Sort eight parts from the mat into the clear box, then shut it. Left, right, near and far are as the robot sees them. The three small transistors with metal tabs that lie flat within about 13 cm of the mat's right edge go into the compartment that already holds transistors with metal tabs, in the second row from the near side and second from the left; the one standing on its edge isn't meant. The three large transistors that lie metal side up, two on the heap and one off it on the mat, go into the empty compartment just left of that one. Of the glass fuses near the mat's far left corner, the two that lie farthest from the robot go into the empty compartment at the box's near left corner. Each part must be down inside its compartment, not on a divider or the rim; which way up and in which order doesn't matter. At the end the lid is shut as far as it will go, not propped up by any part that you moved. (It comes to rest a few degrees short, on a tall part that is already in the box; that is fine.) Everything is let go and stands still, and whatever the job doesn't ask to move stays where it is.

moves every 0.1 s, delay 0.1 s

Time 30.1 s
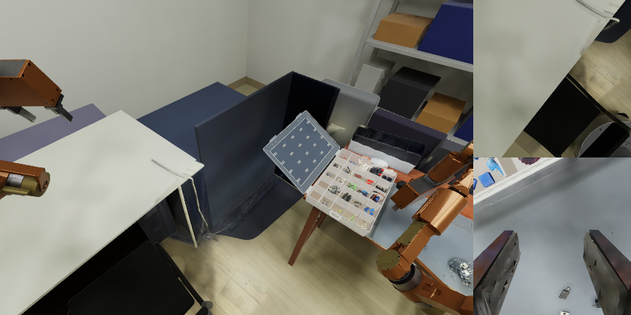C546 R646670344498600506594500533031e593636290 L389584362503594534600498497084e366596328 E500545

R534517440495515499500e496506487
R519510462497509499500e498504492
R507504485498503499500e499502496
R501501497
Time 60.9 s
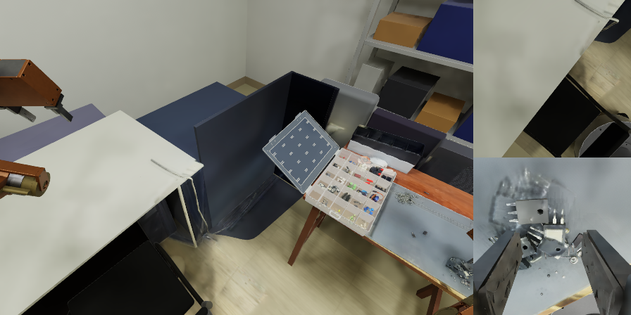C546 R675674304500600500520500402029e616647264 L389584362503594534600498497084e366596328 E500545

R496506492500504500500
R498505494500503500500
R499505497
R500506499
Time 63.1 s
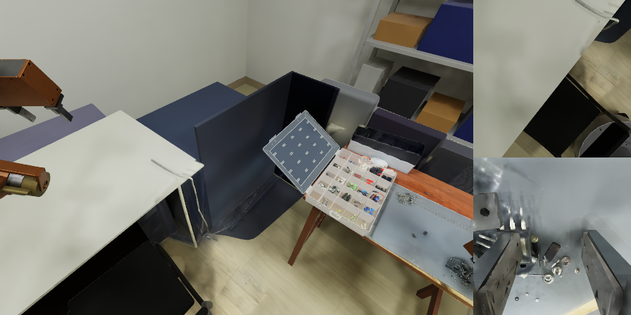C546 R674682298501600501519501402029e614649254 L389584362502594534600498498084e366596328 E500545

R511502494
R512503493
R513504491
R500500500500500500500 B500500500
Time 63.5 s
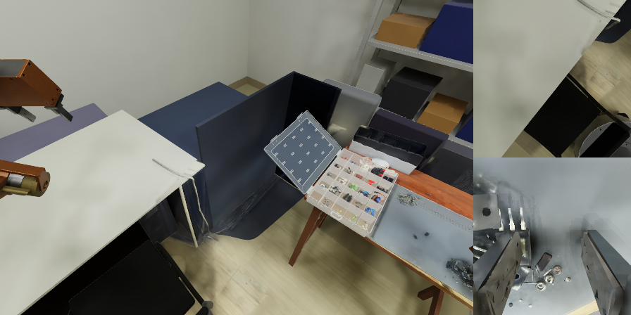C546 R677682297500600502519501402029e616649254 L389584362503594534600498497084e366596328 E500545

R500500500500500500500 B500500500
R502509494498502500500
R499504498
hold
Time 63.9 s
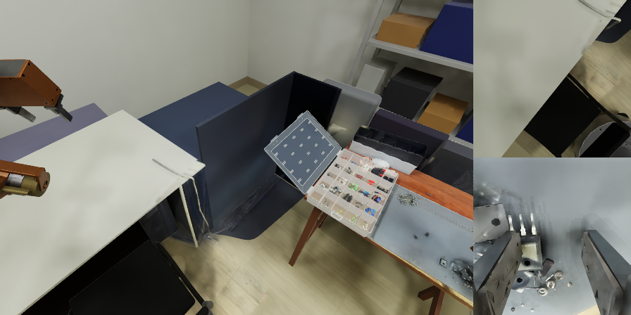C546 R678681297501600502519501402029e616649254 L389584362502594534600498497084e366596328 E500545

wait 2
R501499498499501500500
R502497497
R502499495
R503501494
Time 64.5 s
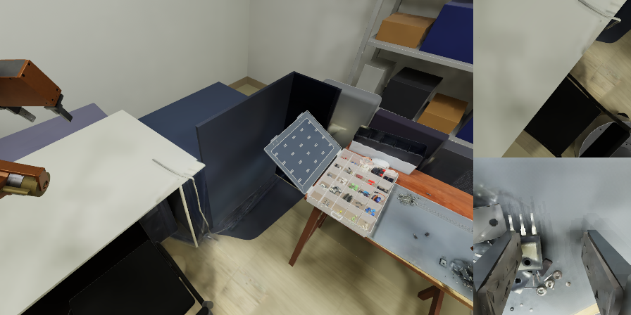C546 R678681296501600501518501402029e617649254 L389584362502594534600498497084e366596328 E500545

R502503496
R501504498
R501503499
R502503499
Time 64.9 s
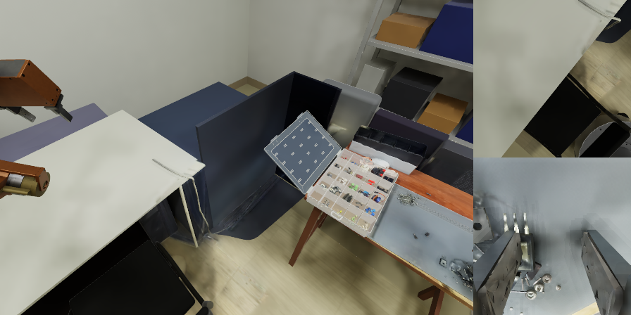C546 R679682295501600501518501402029e617649253 L389584362502594534600498497084e366596328 E500545

R504503499
R505502499e508500495
R506501498e509500495
R507501497
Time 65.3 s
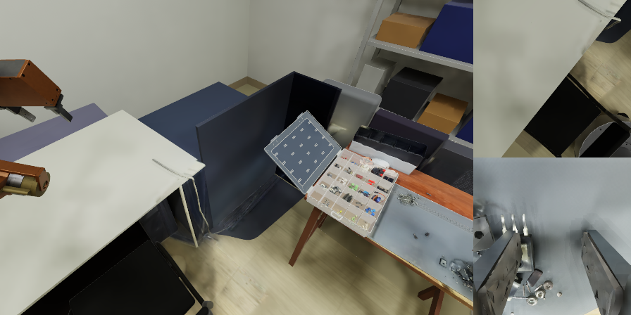C546 R680682295500600501518501402029e619649252 L389584362502594534600498497084e366596328 E500545

R507502494
R507502492
R506501488
R506501484
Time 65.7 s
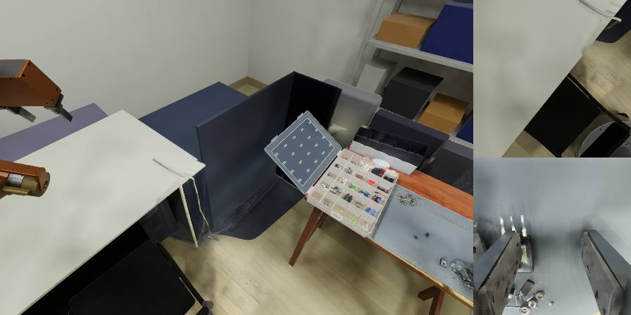C546 R682682294501600502518502402029e620649250 L389584362502594534600498497084e366596328 E500545

R504498489
R501495497
R497495503
R495496506
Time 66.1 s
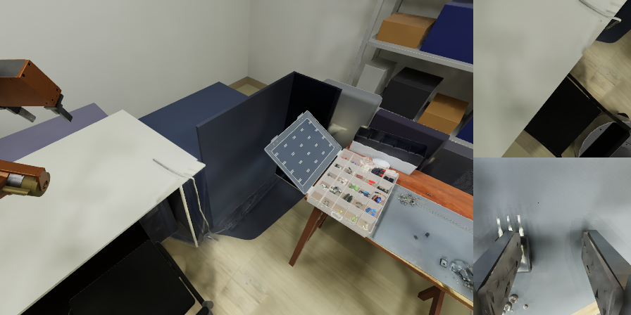C546 R683682290500600500517500402029e621649249 L389584362502594534600498497084e366596328 E500545

R495497507
R496498505
R497499503e503500497
R498500504e504500497
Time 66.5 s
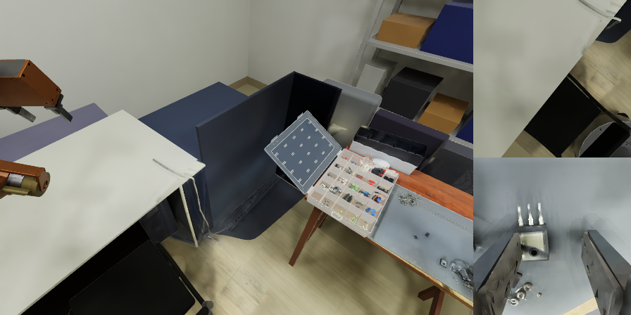C546 R681681293500600501517501402029e621649250 L389584362502594534600498497084e366596328 E500545

R499500504
R499500504
R500500504
R500500503
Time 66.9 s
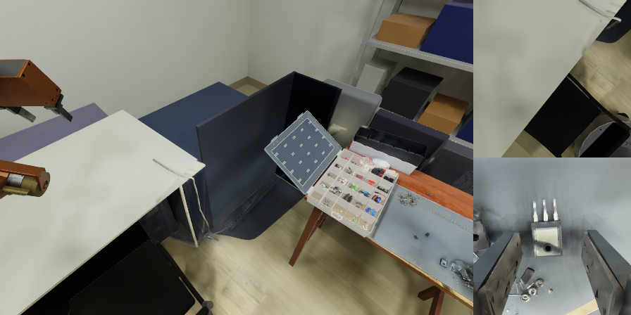C546 R681681294501600500517500402029e621649250 L389584362502594534600498497084e366596328 E500545

hold
hold
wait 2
R501505499
R501510499500498500500
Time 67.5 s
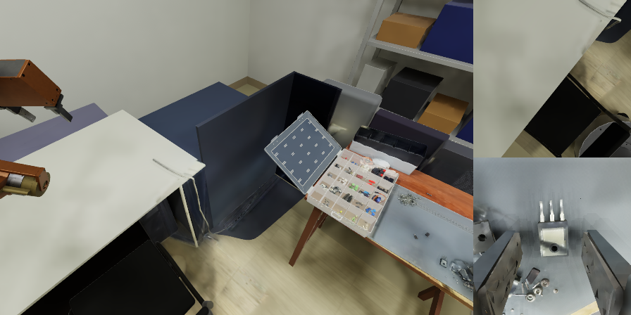C546 R681681295501600500518500402029e621649250 L389584362502594534600498497084e366596328 E500545

R501509499
R500507499
R500505499
R500504499
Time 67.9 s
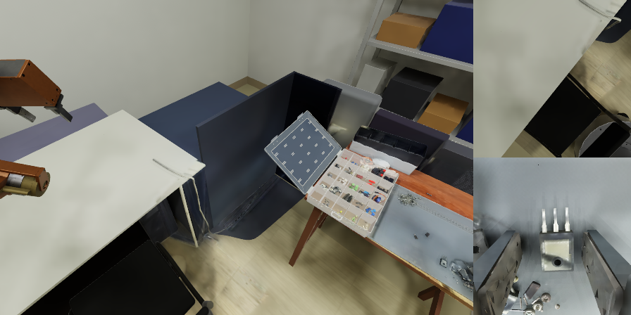C546 R681684295501600501519500402029e620649250 L389584362502594534600498497084e366596328 E500545

R501502499500500500482
R500501500500500500482
R500501497499500501493
R501499497
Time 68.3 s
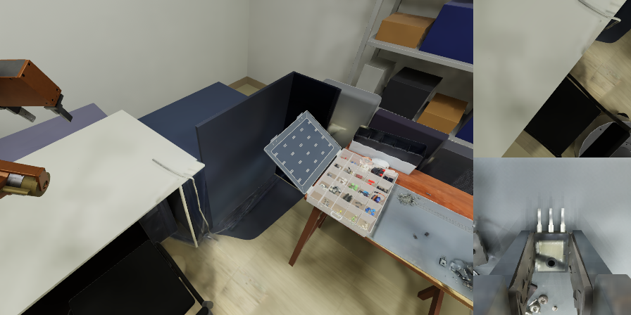C546 R681684295501600501519501402014e620649250 L389584362502594534600498497084e366596328 E500545

hold
hold
R500489500500499500507
R500478500
R497474503
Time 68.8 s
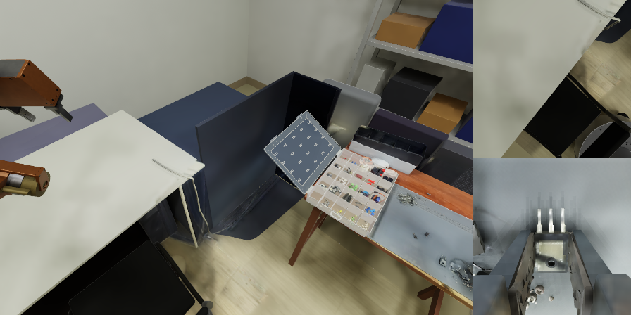C546 R680681294499600500520500402014e622649250 L389584362502594534600498497084e366596328 E500545

R493473506
R491473508
R492473508
R496485505
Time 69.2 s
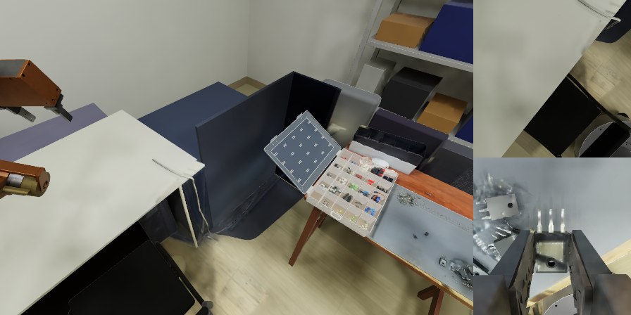C546 R678670297499600500520500402014e625647254 L389584362502594534600498497084e366596328 E500545

R499496502e505500498
Re503500495
hold
hold
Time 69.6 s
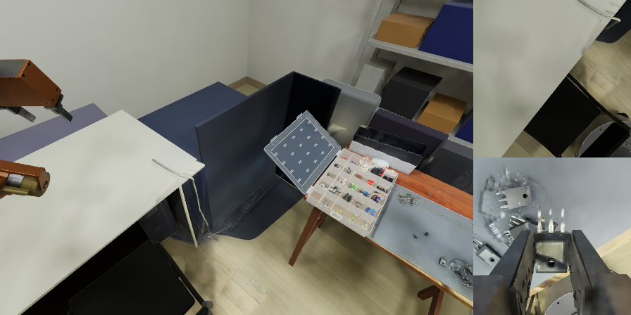C546 R677667298500600500520500402014e627647255 L389584362502594534600498497084e366596328 E500545

hold
R498501505501498500500e499500501
R490501520502491501500e498499507
R478503539503482502500e496498516
R466503557504473503500e494497524
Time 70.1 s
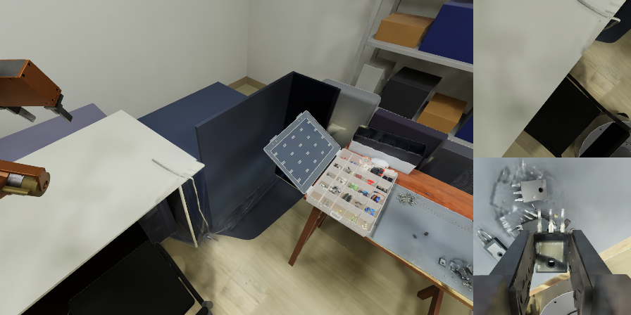C546 R674668303499600502529502404014e627647257 L389584362502594534600498497084e366596328 E500545

R454501569505465504500e494495530
R442498577506460503500e493493535
R432496580506456502500e491491539
R424494578506453502500e491488541
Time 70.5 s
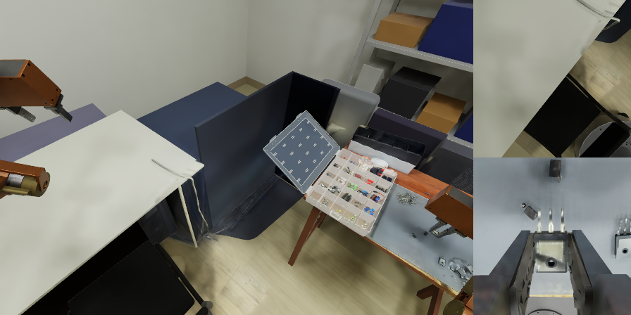C546 R649668337491599507579511440014e623643272 L389584362502594534600498497084e366596328 E500545

R420492572506452501500e491485543
R419491564505452499500e491483542
R421492554504453497500e491481542
R429493545503456495500e492480539
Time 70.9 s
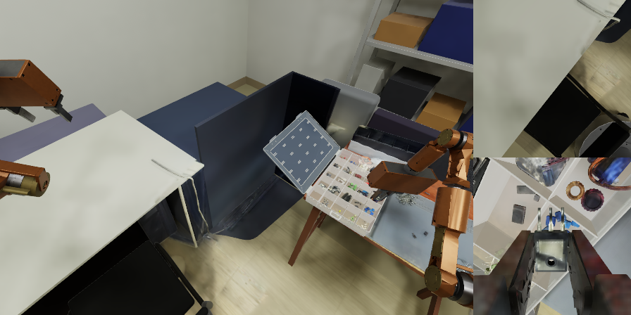C546 R616665365487599506599512508014e620637289 L389584362502594534600498497084e366596328 E500545

R438496536502460495500e494479537
R449498529501464494500e495479533
R460500523500468494500e496480530
R470501518500474494500e497481525
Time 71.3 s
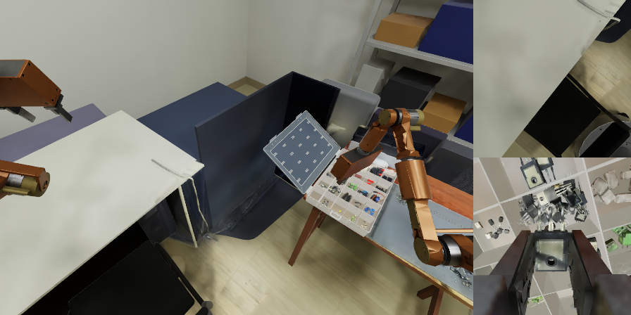C546 R593664378494600502580504560014e618629303 L389584362502594534600498497084e366596328 E500545

R480501514499480494500e498484520
R488501510499486496500e498488515
R494501506500493498500e499493508
R498501502e500498503
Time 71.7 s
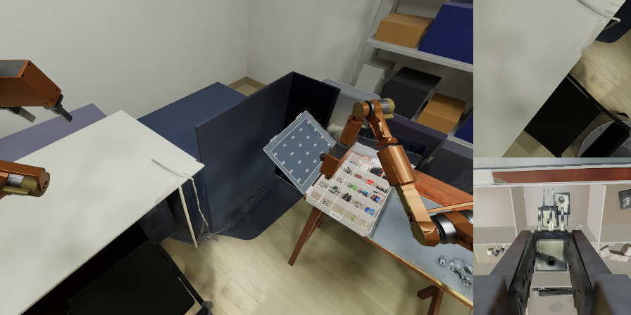C546 R587664382499600501566500575014e617623309 L389584362502594534600498497084e366596328 E500545

hold
hold
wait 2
R500513499499499500500
R499525499
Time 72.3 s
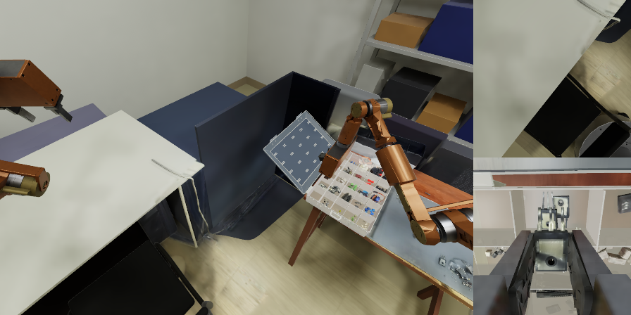C546 R587664383500600501565500576014e617623310 L389584362502594534600498497084e366596328 E500545

R500524499
R500518499
R500516499
R500516499
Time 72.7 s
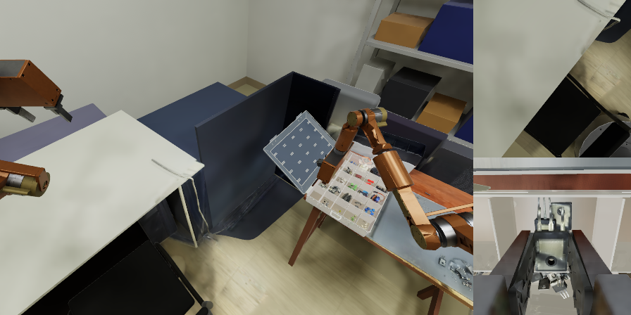C546 R588674383500600501565500576014e617625308 L389584362502594534600498497084e366596328 E500545

R500513499
R500510500
R500508500
R500508500e494504496
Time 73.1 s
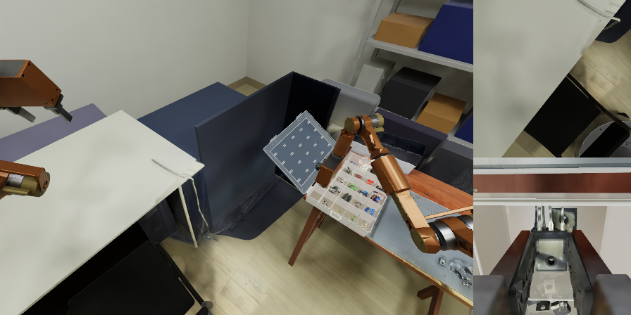C546 R588677383500600500565500576014e617626306 L389584362502594534600498497084e366596328 E500545

R500505500500499500514e494503497
R499502499500500500507
hold
hold
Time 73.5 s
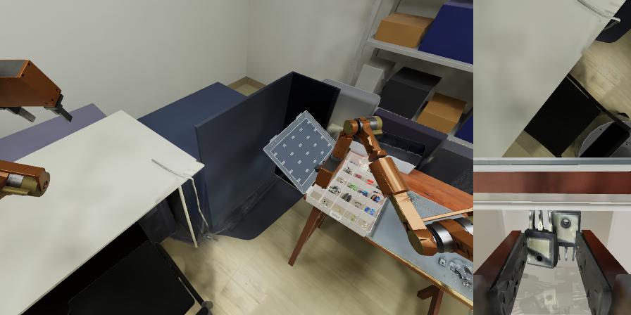C546 R588679383500600500565500576022e615627306 L389584362502594534600498497084e366596328 E500545

hold
hold
hold
R500482500
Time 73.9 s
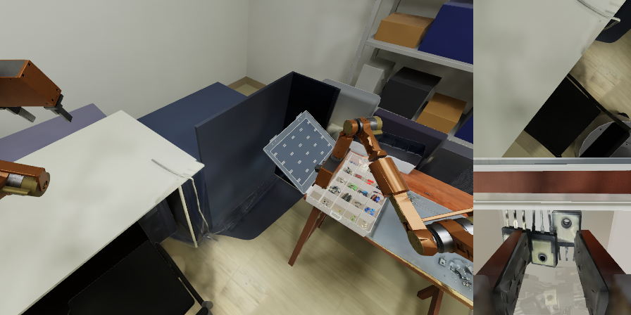C546 R588679383500600500565500576022e615627306 L389584362502594534600498497084e366596328 E500545

R500463500
R510458491500499500505
R521459482500500500505
R515478488
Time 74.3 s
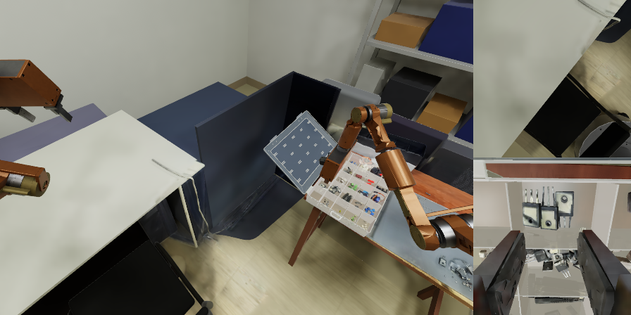C546 R591663379500600500564500577026e617625307 L389584362502594534600498498084e366596328 E500545

R504495497
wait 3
R501500499e500502498
R503500498501504502500e499505494
R506500495502508503500e497510488
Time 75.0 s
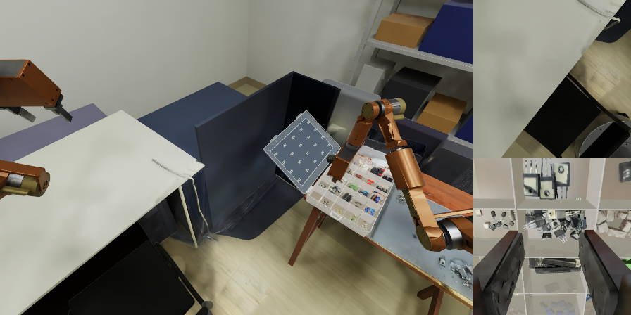C546 R593662378499600501566500575026e619626305 L389584362502594534600498497084e366596328 E500545

R511500492503512504500e496514483
R518501488503517505500e495517478
R527503484502521506500e494519474
R536506479501525506500e493520471
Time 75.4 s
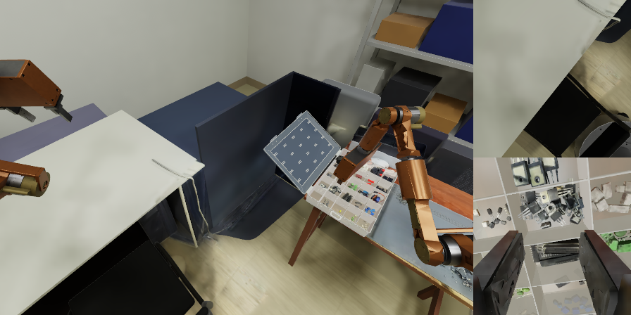C546 R600661374493600507582502557026e617632297 L389584362502594534600498497084e366596328 E500545

R546509472501529505500e493521467
R555512464500532504500e494520464
R563517455498534503500e495519463
R567519447496536501500e495517463
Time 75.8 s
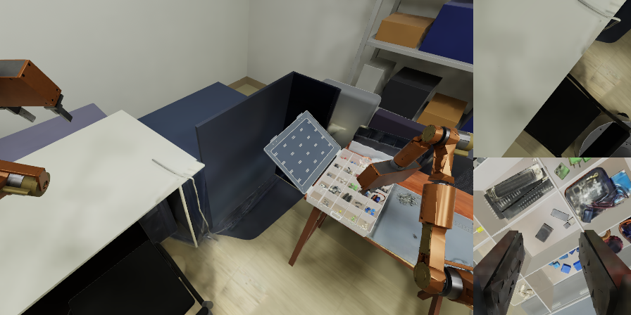C546 R623665360491599512599508514026e615640283 L389584362502594534600498497084e366596328 E500545

R567520438495536500500e496515463
R564519432494534499500e497513463
R559517429493532498500e498511466
R550514432493529498500e498509470
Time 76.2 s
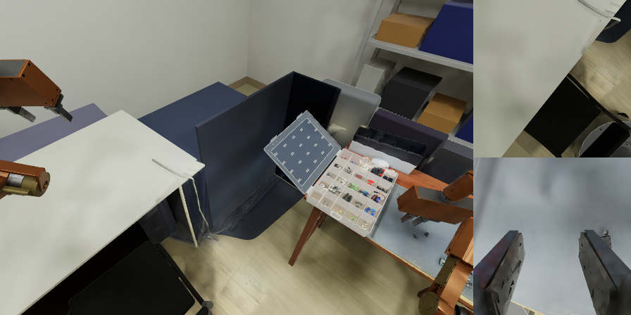C546 R649673333497600507593506464026e613646269 L389584362502594534600498497084e366596328 E500545

R539511439494524498500e498507474
R528508453496518498500e498505480
R516505471497510498500e498503488
R506502488498504499500e499501495
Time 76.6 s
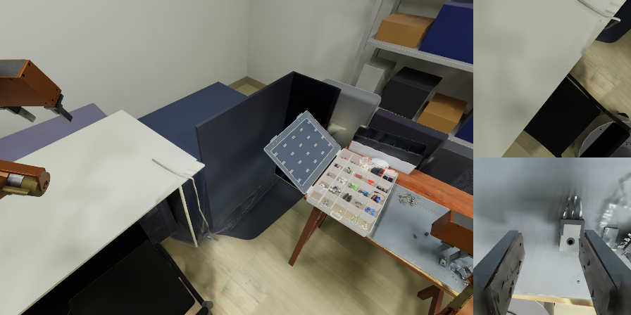C546 R662676312500600501580500440026e613648261 L389584362502594534600498497084e366596328 E500545

R501500497
hold
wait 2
R501509499
R501518499
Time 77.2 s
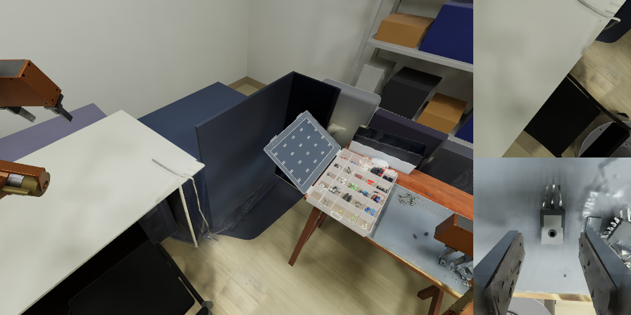C546 R662677312500600500579500439026e612648260 L389584362502594534600498497084e366596328 E500545

R500518499
R500514499
R500510499
R500507499
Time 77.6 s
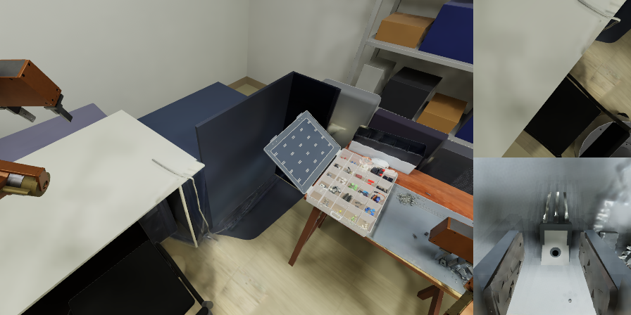C546 R662682312501600501580500439026e610649258 L389584362502594534600498497084e366596328 E500545

R500505499
R500503499
R500502500500500500484
R500501500500500500484
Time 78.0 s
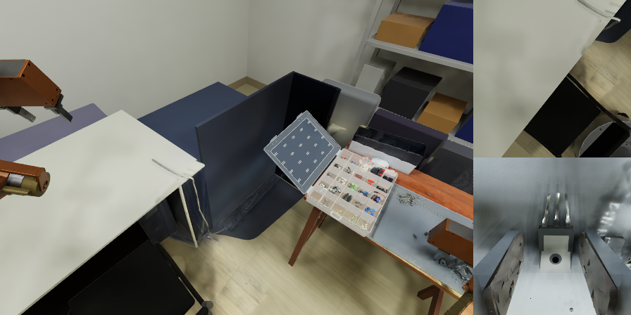C546 R662684312501600501579500439018e610649258 L389584362502594534600498497084e366596328 E500545

R500500498500500500494e502501496
R501501497e502501495
R501500498
hold
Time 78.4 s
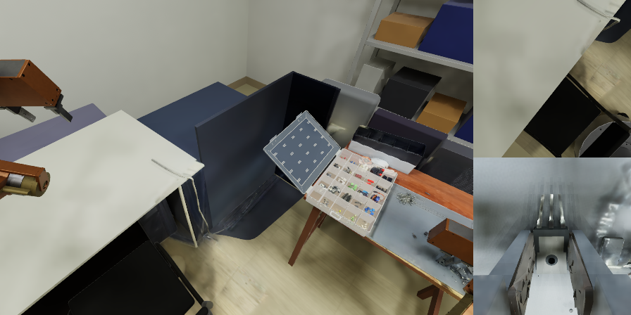C546 R662684313501600502580501439014e610649257 L389584362502594534600498497084e366596328 E500545

hold
R502495499
R503490498
R510492496
R517497493
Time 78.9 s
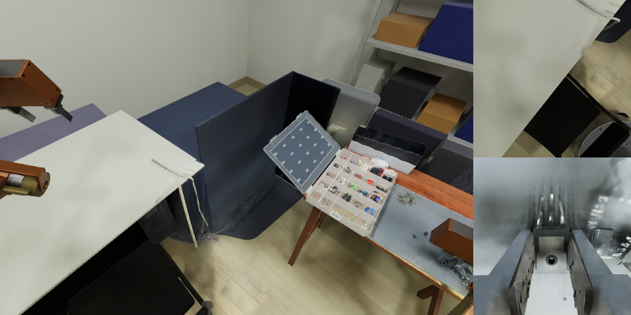C546 R663681311500600501580500440014e612649257 L389584362502594534600498497084e366596328 E500545

R514501495
R509505497
R504505499
R501503499
